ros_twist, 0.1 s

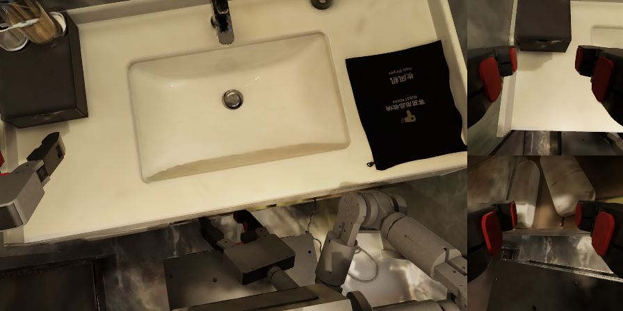R 284 39 119, 60 40 -69, 11 -90 -42, 106. L 463 400 650, 58 -1 -81, -1 -100 0, 106. Camera 214 7 1536, 18 -3 -98, -17 -99 0

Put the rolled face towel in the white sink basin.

right_twist: {linear: {x: 0.127, y: -0.034, z: -0.066}, angular: {x: -0.48, y: -0.30, z: 0.43}}
right_gripper: {position: 0.106}
left_twist: {linear: {x: 0.000, y: 0.000, z: 0.000}, angular: {x: 0.00, y: 0.00, z: 0.00}}
left_gripper: {position: 0.106}
